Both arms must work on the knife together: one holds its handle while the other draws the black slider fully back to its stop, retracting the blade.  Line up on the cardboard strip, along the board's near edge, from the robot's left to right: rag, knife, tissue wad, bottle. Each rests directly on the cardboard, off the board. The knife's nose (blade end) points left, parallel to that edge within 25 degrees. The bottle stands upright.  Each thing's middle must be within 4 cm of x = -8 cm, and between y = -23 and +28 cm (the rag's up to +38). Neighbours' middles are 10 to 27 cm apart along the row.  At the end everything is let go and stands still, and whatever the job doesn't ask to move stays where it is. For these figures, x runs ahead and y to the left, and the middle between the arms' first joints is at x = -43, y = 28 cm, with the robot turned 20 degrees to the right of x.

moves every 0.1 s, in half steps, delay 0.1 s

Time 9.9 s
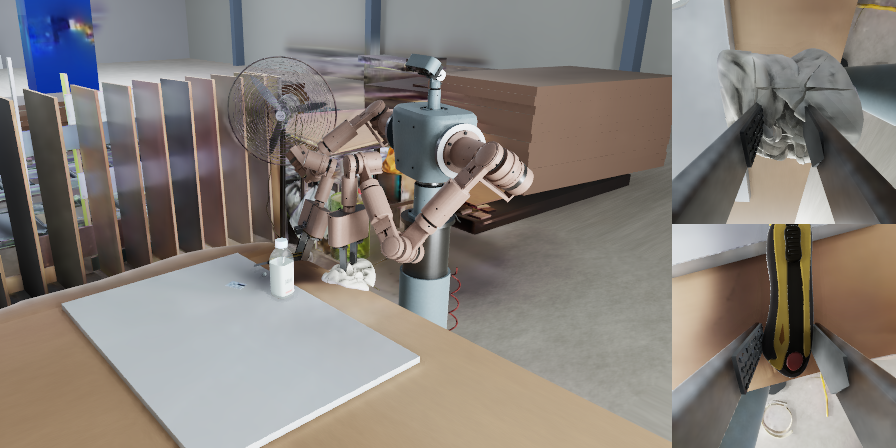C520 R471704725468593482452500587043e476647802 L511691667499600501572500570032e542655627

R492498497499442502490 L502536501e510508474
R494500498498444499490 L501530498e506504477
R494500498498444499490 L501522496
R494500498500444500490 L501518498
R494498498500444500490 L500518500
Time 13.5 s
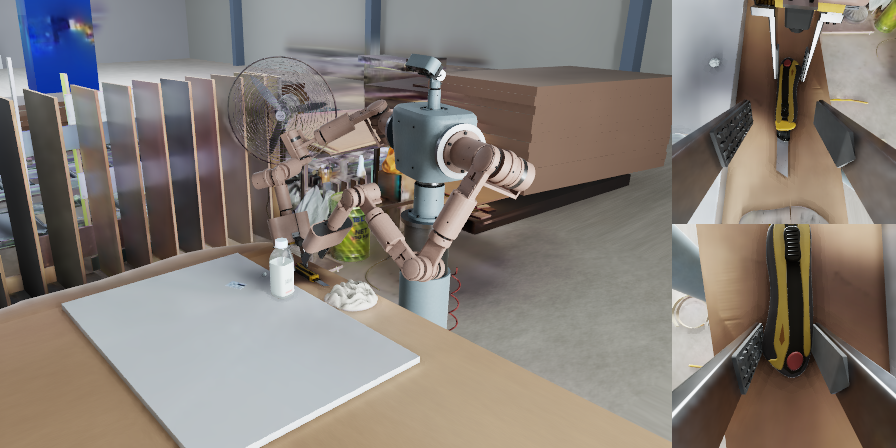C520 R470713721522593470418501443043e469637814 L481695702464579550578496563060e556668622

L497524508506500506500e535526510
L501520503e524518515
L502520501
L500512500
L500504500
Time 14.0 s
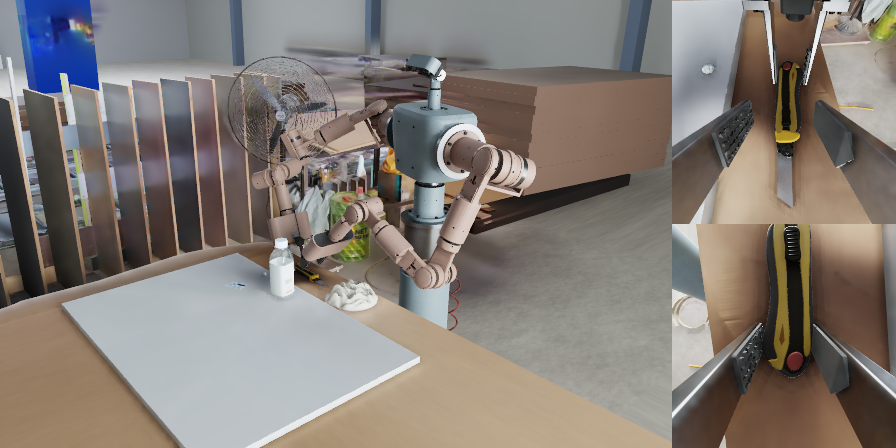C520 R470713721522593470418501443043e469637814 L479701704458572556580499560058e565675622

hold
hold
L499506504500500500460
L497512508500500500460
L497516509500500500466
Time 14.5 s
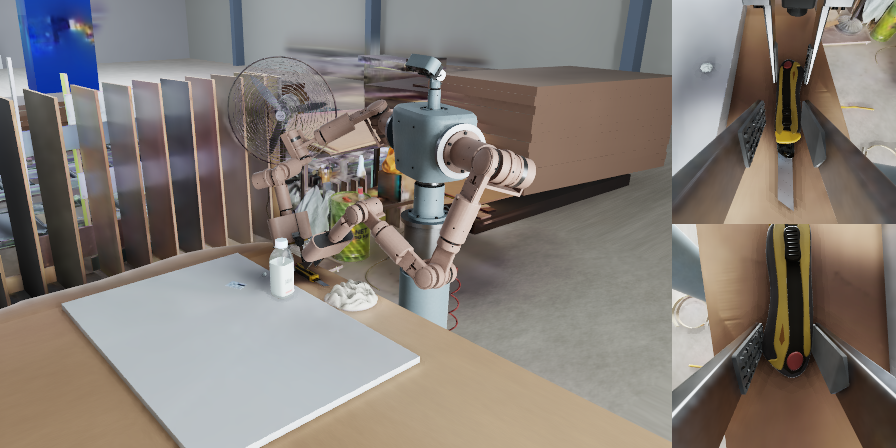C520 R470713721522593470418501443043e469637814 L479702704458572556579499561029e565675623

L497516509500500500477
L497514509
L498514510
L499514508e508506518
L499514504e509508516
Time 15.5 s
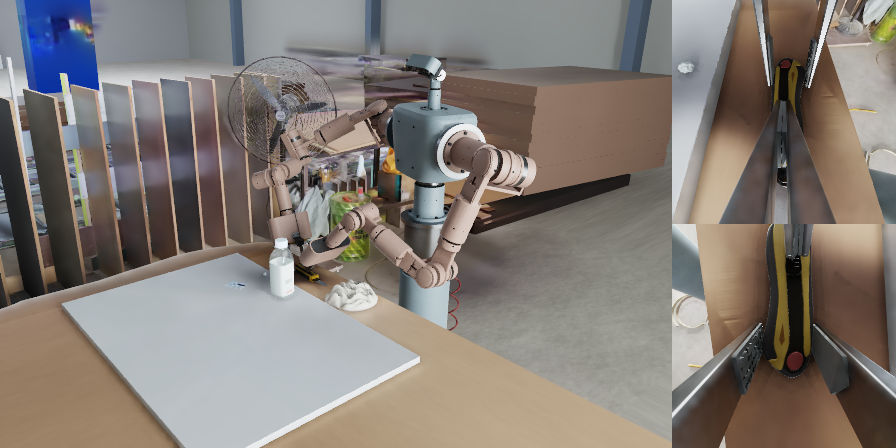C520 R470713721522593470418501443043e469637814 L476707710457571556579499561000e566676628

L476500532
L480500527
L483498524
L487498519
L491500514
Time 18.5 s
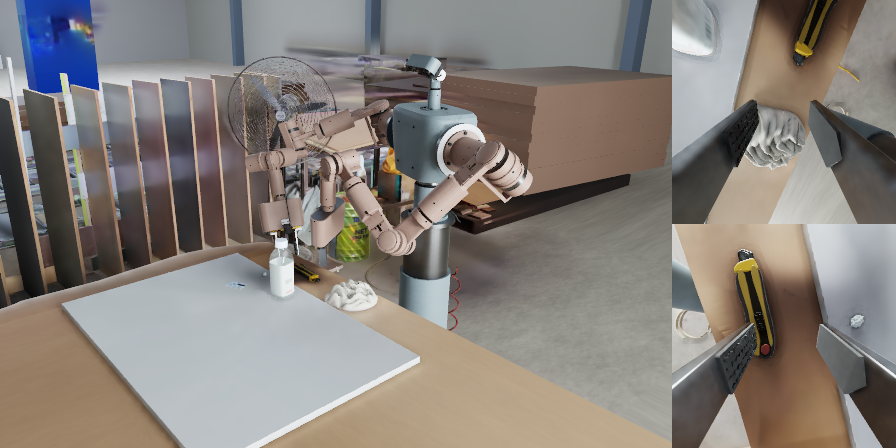C520 R458699714514596474407503463056e466626803 L496687676501598521546481587051e538649625

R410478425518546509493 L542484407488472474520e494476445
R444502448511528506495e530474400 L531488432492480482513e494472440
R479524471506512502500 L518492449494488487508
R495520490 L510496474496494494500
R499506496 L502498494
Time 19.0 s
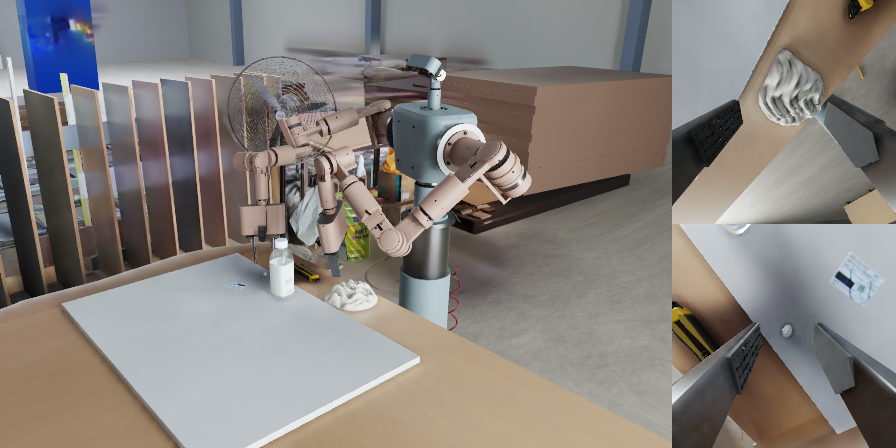C520 R442699702503599483400501491048e471618778 L505684657515598514525482595081e538645615

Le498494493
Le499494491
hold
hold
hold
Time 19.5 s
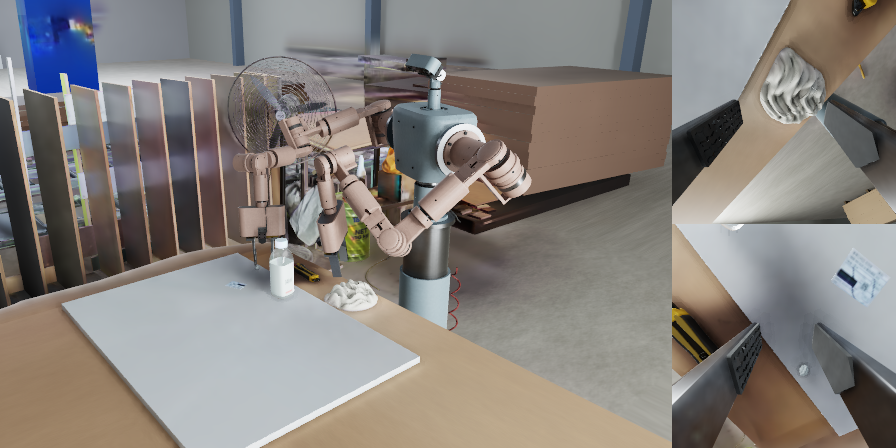C520 R442700701503599483400501492047e471618778 L505684657516598514524483595081e537644614

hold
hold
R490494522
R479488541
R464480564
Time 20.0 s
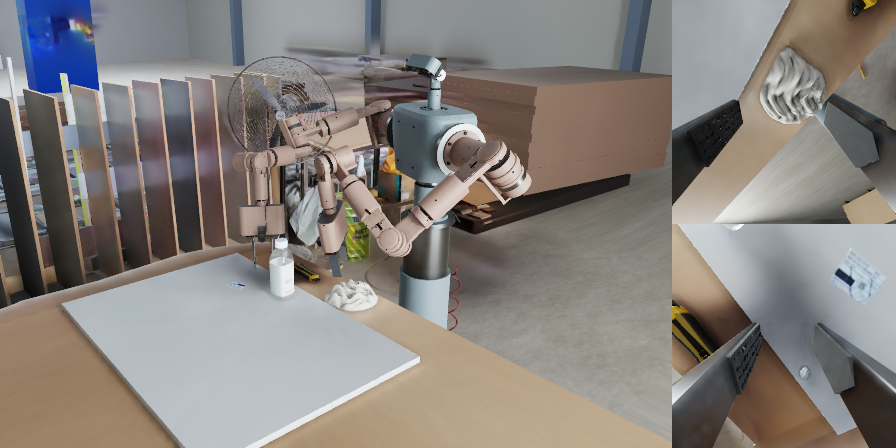C520 R441699703503598483400501491047e470618780 L505684657516598514524483595081e537644614

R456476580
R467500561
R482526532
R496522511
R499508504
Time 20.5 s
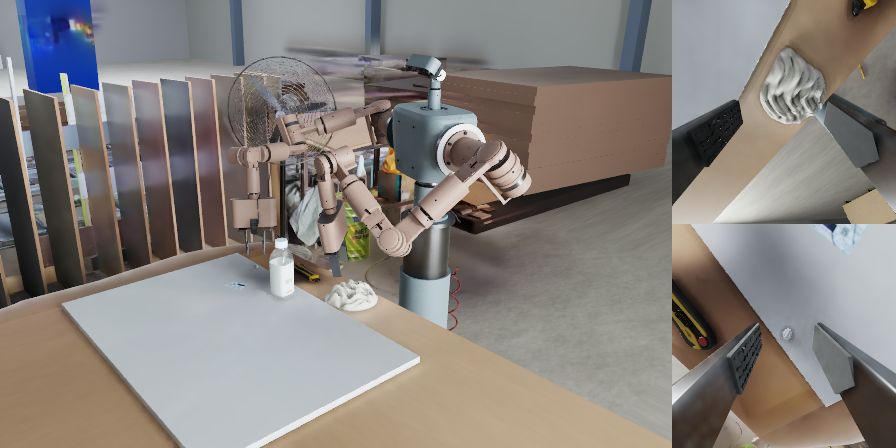C520 R434698716503598483400501491047e466619791 L505684657516598514524483595081e537644614

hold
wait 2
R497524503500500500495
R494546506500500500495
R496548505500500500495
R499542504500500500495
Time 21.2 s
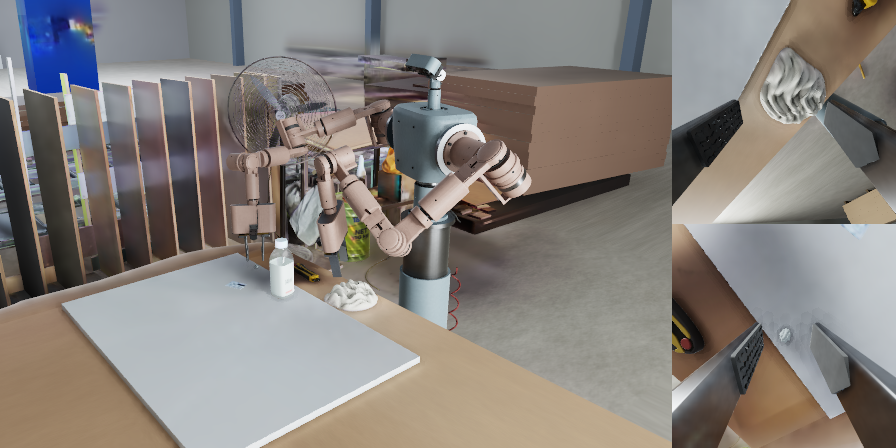C520 R433703717503598483400501491044e467621791 L505684657516598514524483595081e537644614

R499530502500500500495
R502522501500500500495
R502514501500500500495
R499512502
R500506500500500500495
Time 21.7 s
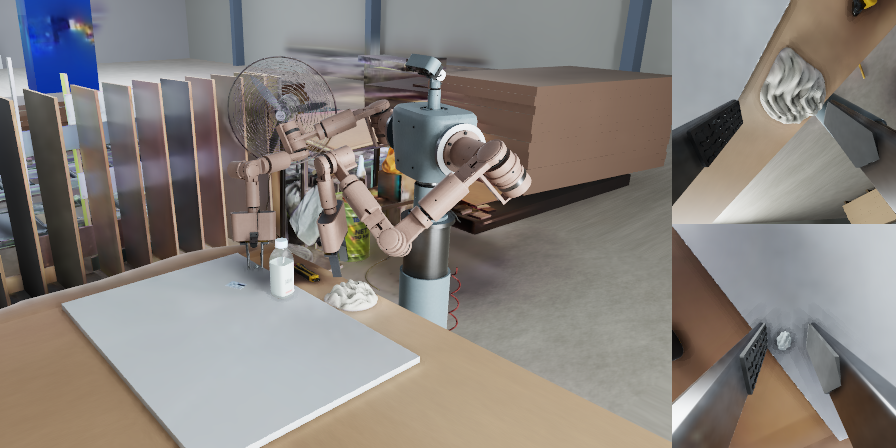C520 R432710717502598482400501491036e468625791 L505684657516598514524483595081e537644614

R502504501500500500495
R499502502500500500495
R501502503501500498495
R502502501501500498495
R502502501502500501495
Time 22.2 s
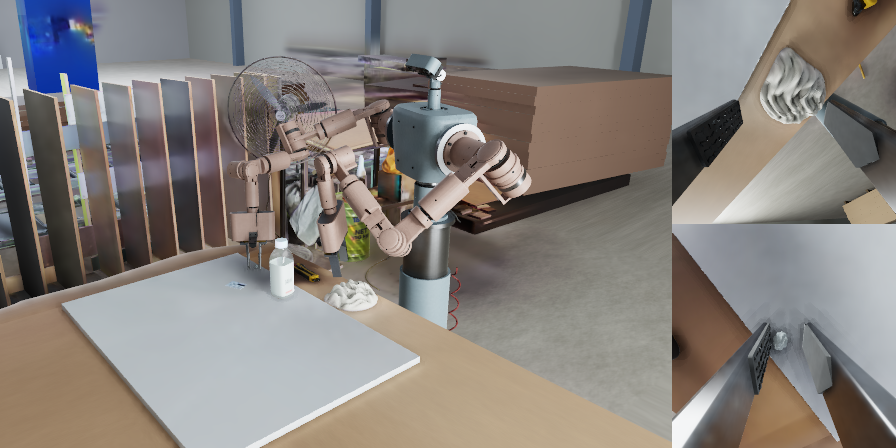C520 R431710717502598482400500491029e468625791 L505684657516598514524483595081e537644614

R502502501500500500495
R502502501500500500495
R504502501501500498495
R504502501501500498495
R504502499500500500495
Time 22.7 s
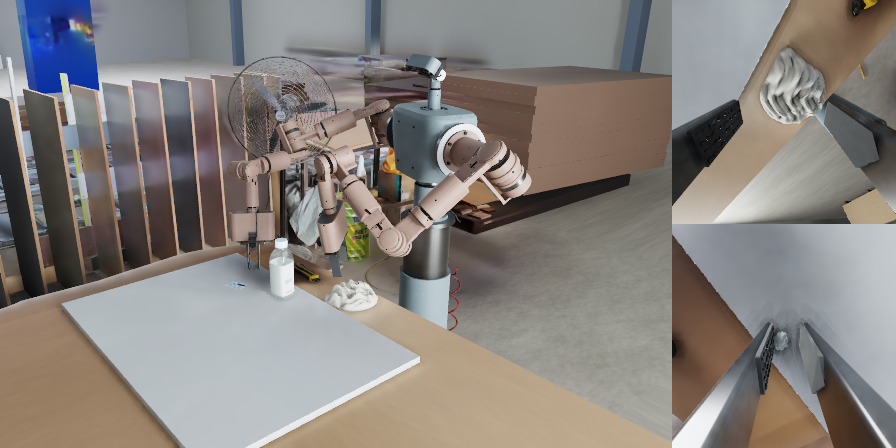C520 R431710717501598482400500491023e468625791 L505684657516598514524483595081e537644614

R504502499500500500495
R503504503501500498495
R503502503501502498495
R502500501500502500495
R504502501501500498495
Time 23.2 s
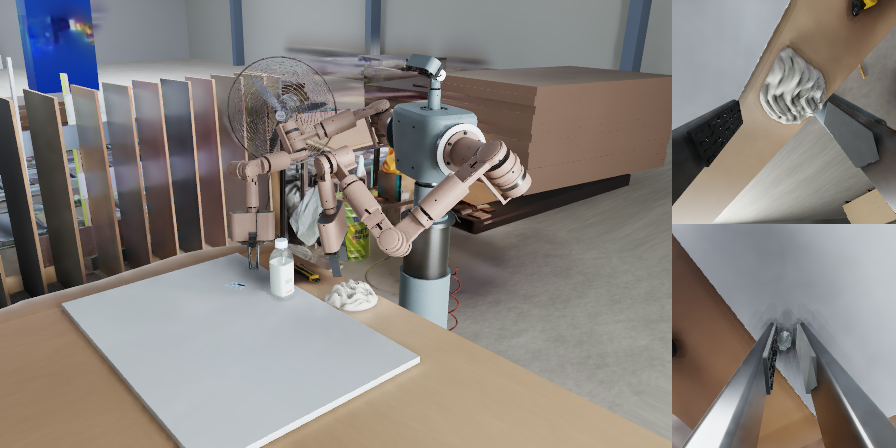C520 R431710717501598482400500491016e468625791 L505684657516598514524483595081e537644614

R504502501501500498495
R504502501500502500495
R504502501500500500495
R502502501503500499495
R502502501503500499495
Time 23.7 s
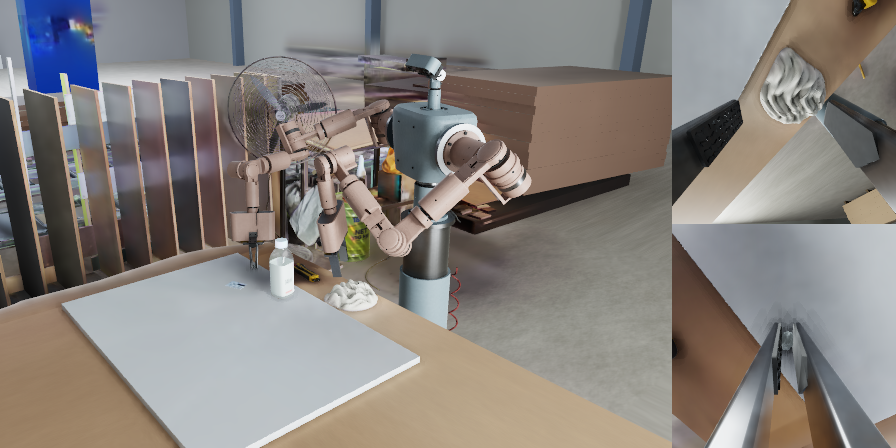C520 R431710717501598482400499491009e467625792 L505684657516598514524483595081e537644614

R502500501500500500495
R502502501500500500495
R502502501500500500509
R502488501
R502476501
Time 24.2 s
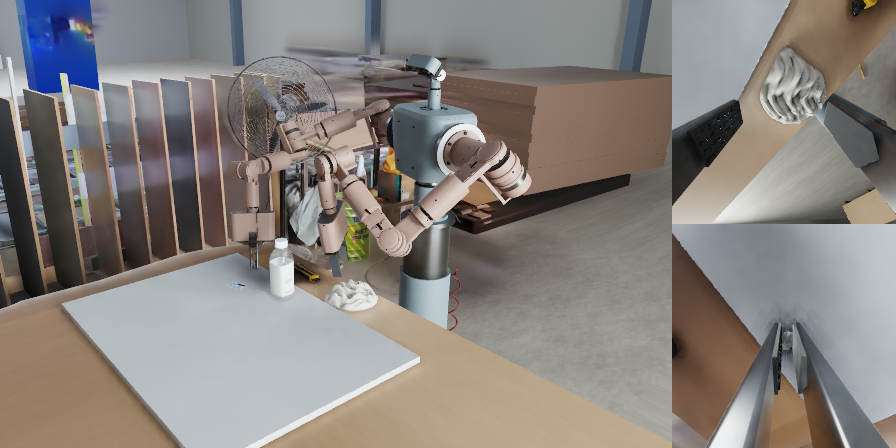C520 R431710717501598482400500491009e468625791 L505684657516598514524483595081e537644614

R500472500
R498472499
R497484501
R498494499
hold
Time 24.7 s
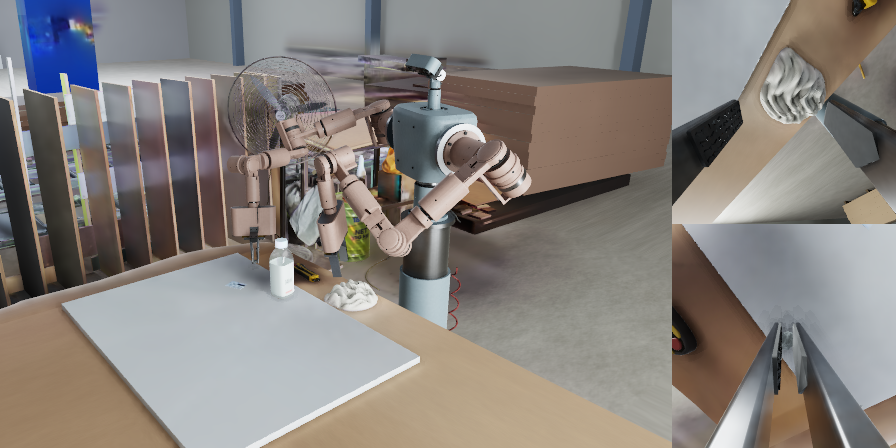C520 R432705718502598483400500491009e467623793 L505684657516598514524483595081e537644614

hold
R517500512500506500500
R534500525500512500500
R556500544500516500500
R575502557500520500500
R580506561500520500500
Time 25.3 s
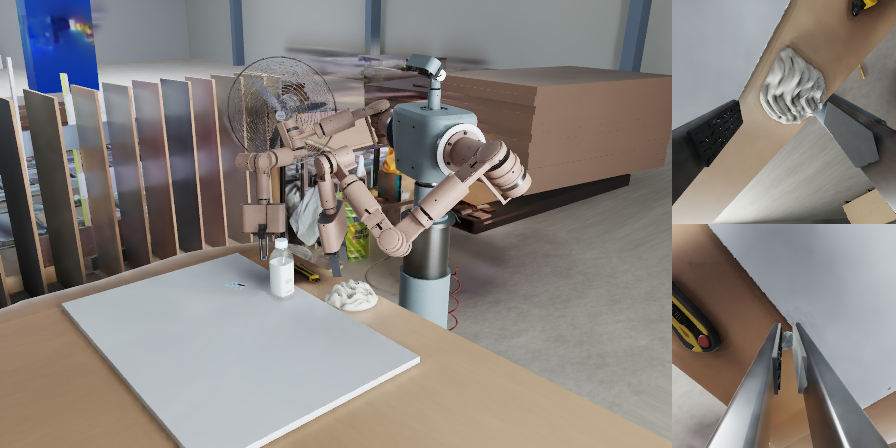C520 R442704723500598482400501503009e466626803 L505684657516598514524483595081e537644614

R578508562500524500500
R552526544502514501500
R528544527502504501500e516542525
R513538511e515536512
R506528502
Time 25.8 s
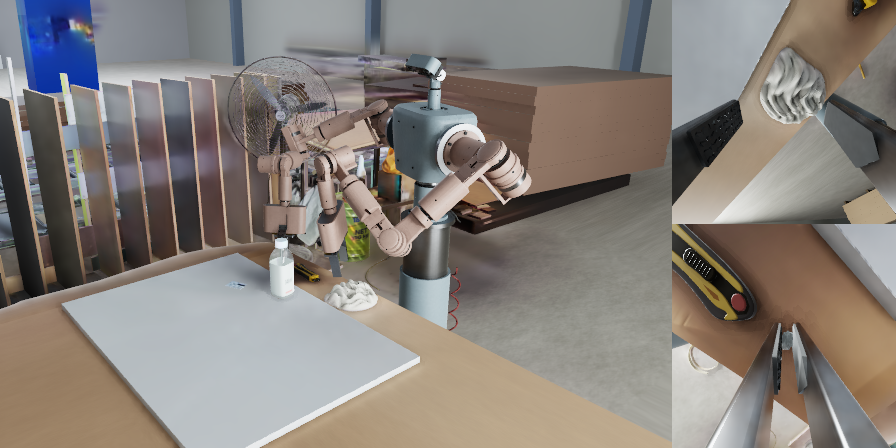C520 R456710734498599483401500516009e467633817 L505684657516598514524483595081e537644614

R500520500
R498514499
R500508500500500500524
R500502500500500500524
R499500497500500500507
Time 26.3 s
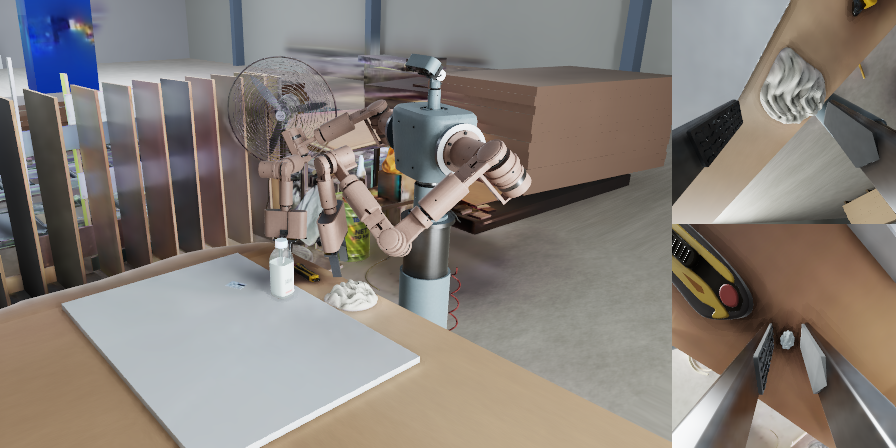C520 R457714735498599483402501518028e468636818 L505684657516598514524483595081e537644614

hold
hold
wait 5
R501476498
R501452496
R501426475491498501500
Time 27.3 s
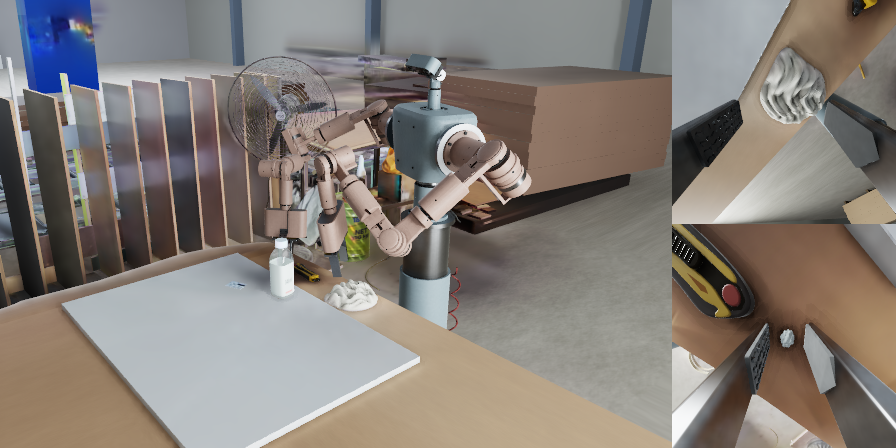C520 R457712735498599484402501517032e468635817 L505684657516598514524483595081e537644614

R500408453482498502500
R503412427473498505512
R505424410468496506512
R507430405466496505512
R507430403464496504509e506520483
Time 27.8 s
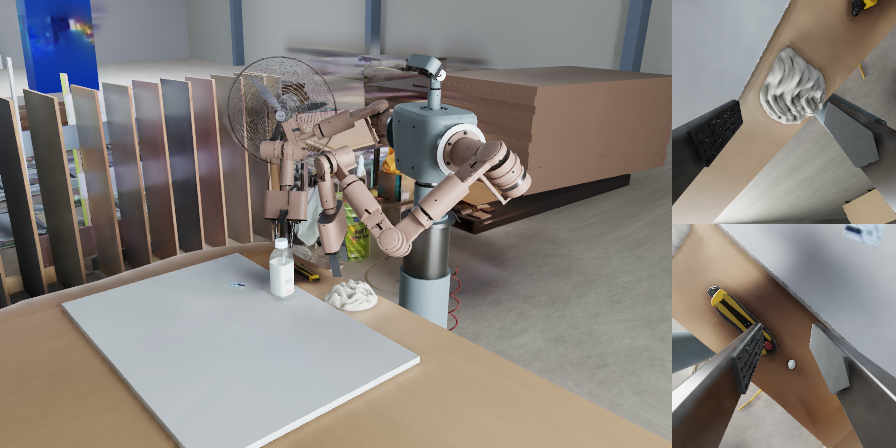C520 R457691718495593463401501515046e466630816 L505684657516598514524483595081e537644614

R507432403464496504511e510526478
R509434403467496503508
R510432402466496505510
R510432402466496505508
R509440412469496504509
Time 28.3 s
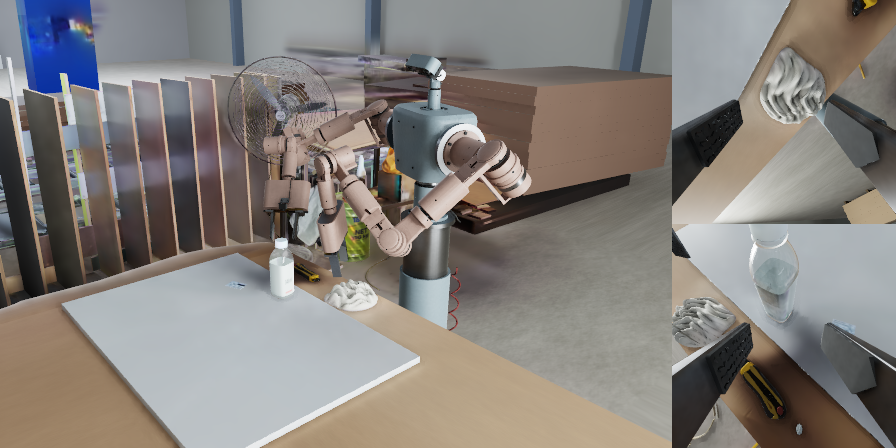C520 R459672691494576435401501511066e468635810 L505684657516598514524483595081e537644614

R508444420471496502507
R505462444480498501500
R504476465487500500500
R504490484
R501498496
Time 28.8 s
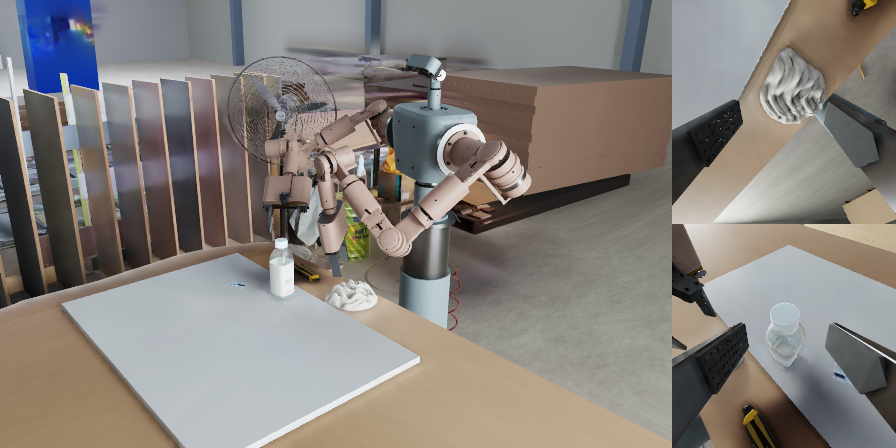C520 R460662676494562422400501509074e470638805 L505684657516598514524483595081e537644614

hold
hold
R500510483
R498522465
R499528457500498500490
R500530453502498501490
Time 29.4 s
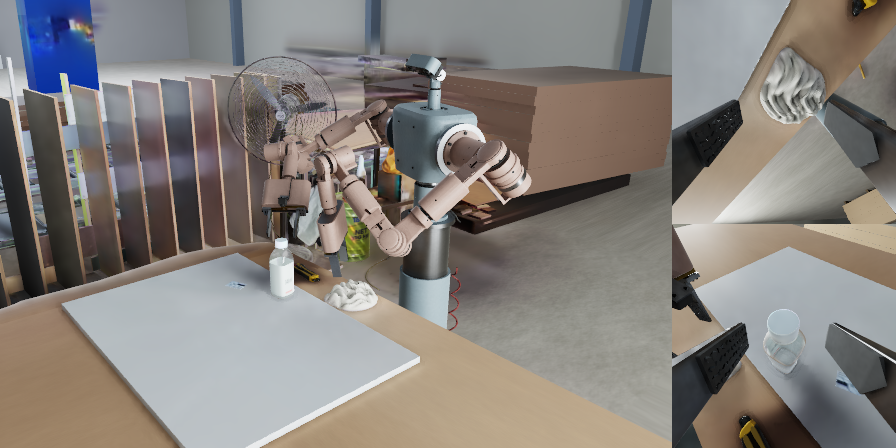C520 R460664671494562421400501509071e471639801 L505684657516598514524483595081e537644614

R500524464500500500494
R501518473
R501516479
R500516483
R502508490500500500460
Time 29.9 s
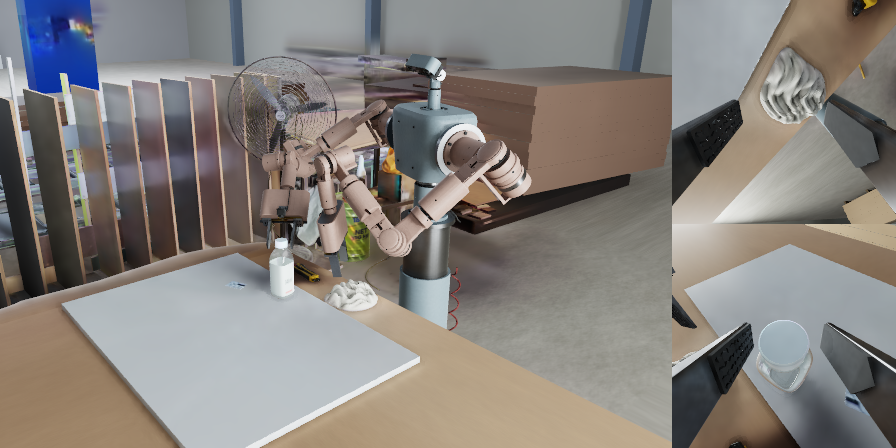C520 R459669663494562421400501508064e474641794 L505684657516598514524483595081e537644614

R501502498500500500460
R500500500500500500481
R500500500500500500485
R501500498500500500485
R500500500500500500485
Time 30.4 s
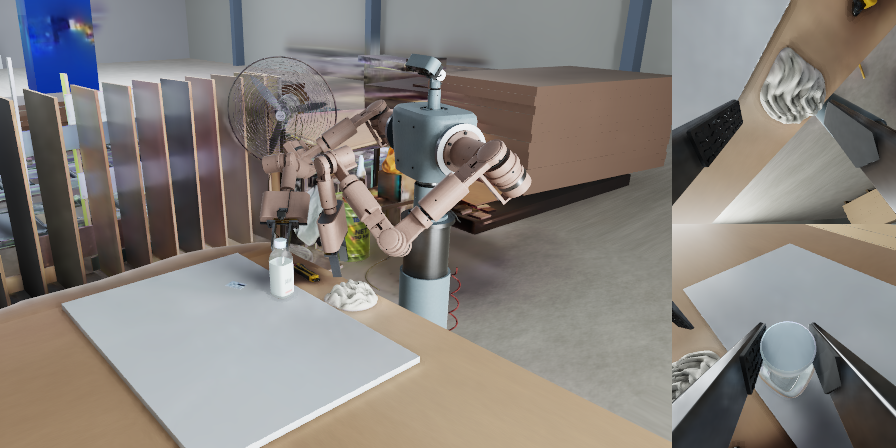C520 R459670662494562421400500508037e474641793 L505684657516598514524483595081e537644614

R500486500
R500474500
R500472500
R501470498
R501482498
R498492499
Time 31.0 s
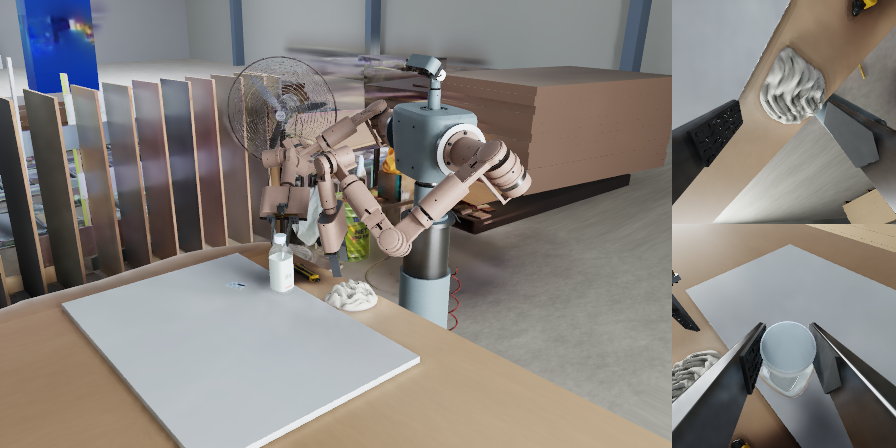C520 R459666663494562422400500508037e473639793 L505684657516598514524483595081e537644614

hold
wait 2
R496498518
R491500537
R481502570
R474502595500498500490
